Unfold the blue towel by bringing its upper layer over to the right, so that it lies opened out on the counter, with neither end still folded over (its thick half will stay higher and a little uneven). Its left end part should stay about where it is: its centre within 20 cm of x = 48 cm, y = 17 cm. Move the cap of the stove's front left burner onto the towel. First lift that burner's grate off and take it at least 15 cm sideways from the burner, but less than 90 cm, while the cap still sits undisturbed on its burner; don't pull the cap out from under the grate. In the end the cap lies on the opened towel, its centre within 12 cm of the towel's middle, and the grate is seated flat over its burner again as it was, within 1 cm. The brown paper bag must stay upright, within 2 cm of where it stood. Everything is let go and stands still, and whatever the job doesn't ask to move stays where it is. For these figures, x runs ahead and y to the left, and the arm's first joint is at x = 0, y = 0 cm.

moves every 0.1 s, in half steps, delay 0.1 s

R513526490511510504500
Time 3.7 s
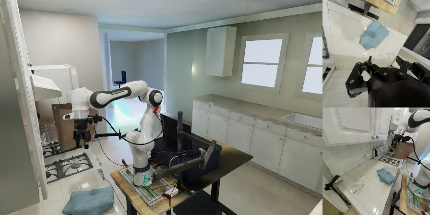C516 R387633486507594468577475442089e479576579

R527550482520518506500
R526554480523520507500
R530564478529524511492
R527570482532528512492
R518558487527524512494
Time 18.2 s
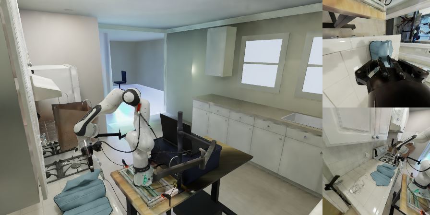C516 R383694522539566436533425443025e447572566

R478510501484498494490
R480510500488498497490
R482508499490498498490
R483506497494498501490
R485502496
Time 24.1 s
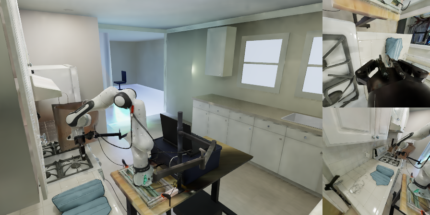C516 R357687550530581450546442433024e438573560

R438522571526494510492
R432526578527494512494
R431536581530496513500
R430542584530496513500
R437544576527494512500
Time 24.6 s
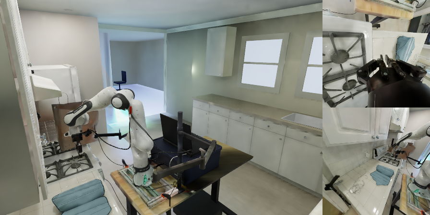C516 R346690562521590463550457425016e434574557

R439550575529494511492
R438554578530492513492
R443552574527492512493
R441554574529492511500
R443554574529492511500
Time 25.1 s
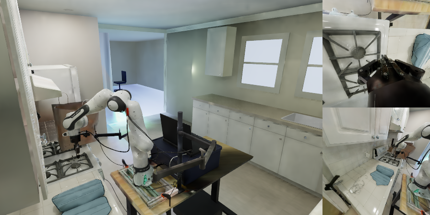C516 R336697573511597478553475419008e429577553

R446552570528492509500
R459542555520492506500
R465538549518492505493
R467534543515492504493
R468532541515492504494
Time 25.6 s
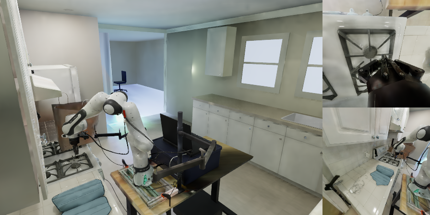C516 R330703581504599489554489417003e424579550

R470530535512492503500
R474528531512494501500
R477526528509494500500
R478524525509494500500
R478524525509494500500
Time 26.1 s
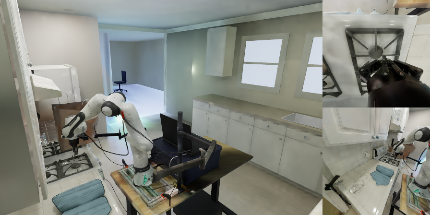C516 R326706586500600496555497416000e421581548

R477524523507494501500
R481522522506494499500
R484520518504494498500
R486518513503494497500
R487516510503494497500
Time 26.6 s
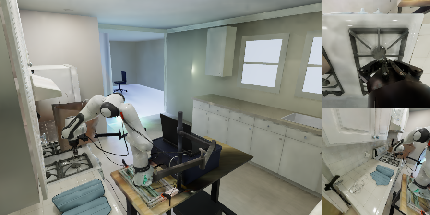C516 R325707588499600499555500416000e419582547

R487514510501494497500
R489514509501494497500
R491514509
R494512505
R498506501
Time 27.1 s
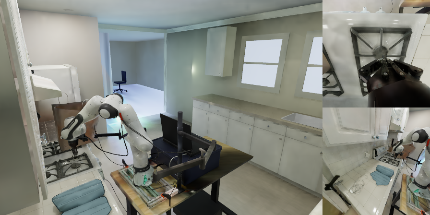C516 R323709589499600500557501418000e417583546

hold
R502496495
R502494495
R503494497
R504496498
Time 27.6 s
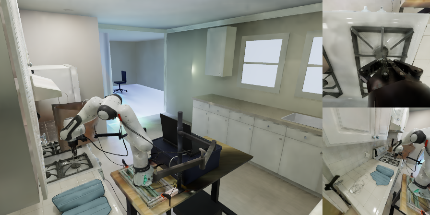C516 R323709589500600500557500418000e416584545

R504496498
R504496498
R503496497
R503496497
R503496497
R503498497
R504498498
R504500498
R504502500
R504502500
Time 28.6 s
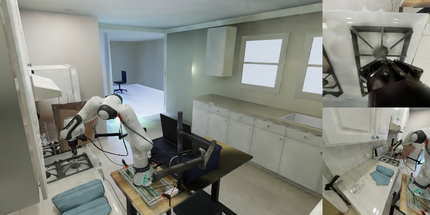C516 R323709589500600500557500418000e416584545

R504502500
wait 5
R492512501502502499500
R484524503502506499500
R484536503502506499500
R483548505502506499500
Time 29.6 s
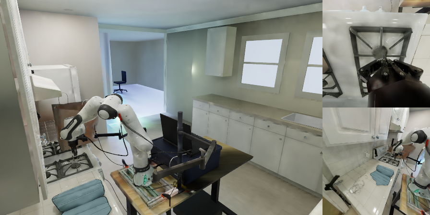C516 R323710588500600498556498417000e416584545

R483542510
R482542513
R479538512
R479536512
R479530512
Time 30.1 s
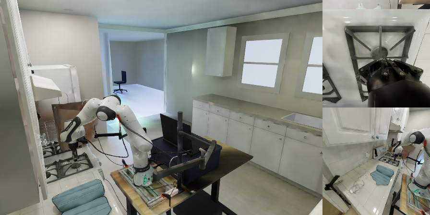C516 R324715588501600498554498416000e413586545

R479530512
R479530512
R479532512
R481534511
R481530511
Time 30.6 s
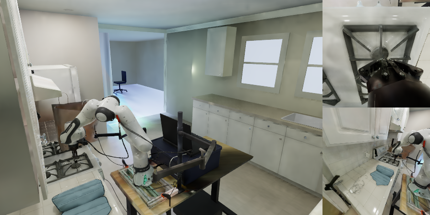C516 R323717588501600498554498416000e412587544

R481524511
R480520509
R482518508
R482516508
R486512508
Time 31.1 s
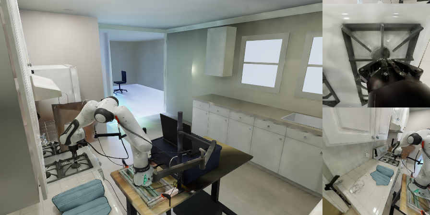C516 R322720589501600499555499416000e410589544

R492506506
R495500504
R500496500
R502494499
R503494497
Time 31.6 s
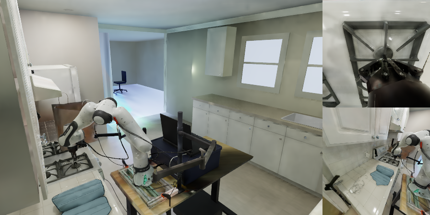C516 R321721590501600500555500416000e408591543

R503496497
R503496497
R503496497
R503496497
R503496497
R503496497
R503496497
R505496498
R505498498
R506500499
R508502499
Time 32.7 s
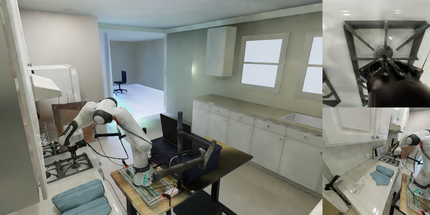C516 R320721589500600500555500416000e408590543

R506502499
R506502499
R502500499
hold
R500498500500500500526
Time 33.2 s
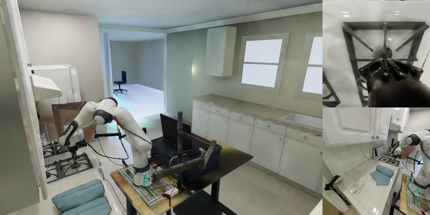C516 R321721589500600500554499416000e408590543

R500500500500500500526
R500500500500500500524
R500500500500500500514
R500500500500500500509
R500500500500500500509
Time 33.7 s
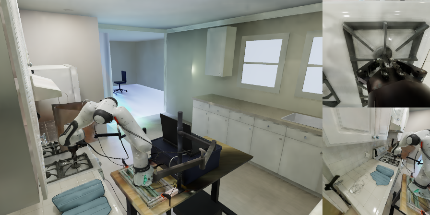C516 R321721589500600500554499416017e409590543

R500500500500500500509
R500500500500500500509
R500500500500500500509
R500500500500500500509
R500500500500500500509
R500500500500500500509
R500500500500500500509
R500500500500500500509
R500500500500500500509
R503474501500500500509
R503448501500500500509
R512426492500500500509
R518404481500500500509
R530410454499502503509
R538426433497504503509
R538444428497504503509
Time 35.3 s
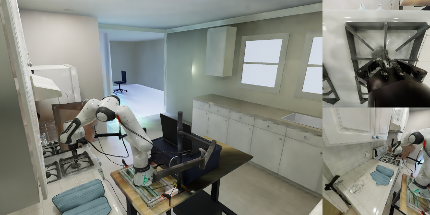C516 R325713586502600501556499417018e415585544

R543458424498504505509
R542464427501504506509
R533464437501504508509
R532464435500504509509
R533462431498504510509
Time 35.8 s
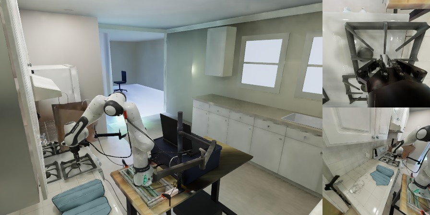C516 R336713571504600501557499418018e426578547

R525462438498506510509
R527462433496506511509
R527464429496506511509
R522464436496506511509
R524470430495506509509
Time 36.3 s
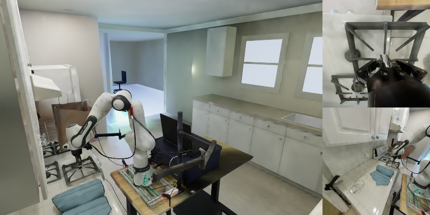C516 R346712559504600502557499418018e435574553

R522476431495506509509
R512476442495506509509
R497490460498506510509
R486502478498506510509
R476500491500504509509
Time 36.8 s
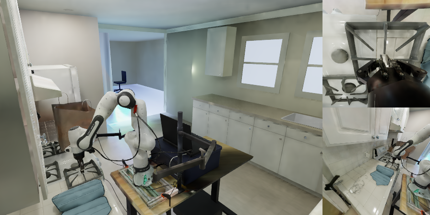C516 R353713549504600500557498418018e440573557

R472506497499506507509
R466508498501506506509
R464504498501504506509
R462506499501502506509
R462506499501502506509
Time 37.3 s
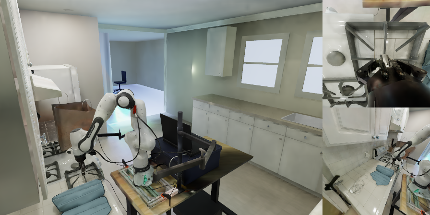C516 R354718549503600499555498417018e439573555

R461504500501502506509
R461506502503502507509
R464508503502502505509
R467512504502502505509
R468512506504502505509
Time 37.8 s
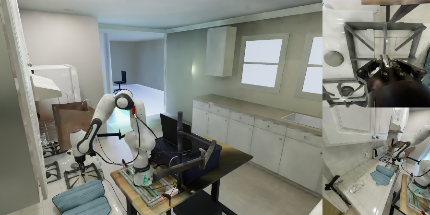C516 R353719548502600497555497417017e437573553

R470512507506502504509
R471512509508502503509
R471512509508502503509
R472512510508502503509
R472512510508502503509
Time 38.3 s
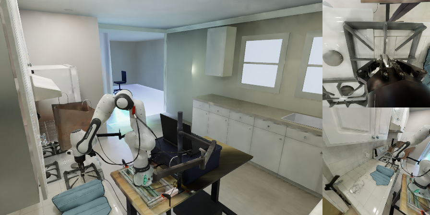C516 R352719547501600496555496417017e437574552

R476512511508500503509
R482512513507500501509
R489510514507500501509
R491510515506500499509
R494510516506500499509
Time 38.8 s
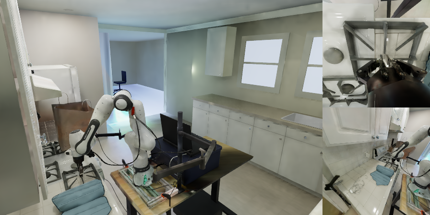C516 R350719547500600497555498417018e436574550

R494510516506500499509
R496510511506500499509
R500510504506500499509
R499510503506500499509
R499510503506502499496
R499510503
R501510502
R502510504
R502508505
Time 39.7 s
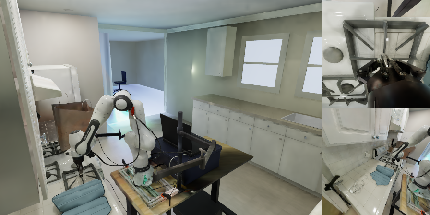C516 R350720546500600498556499417013e435574550

R501504508
R501500506
R499498507
R498496505
R500496504
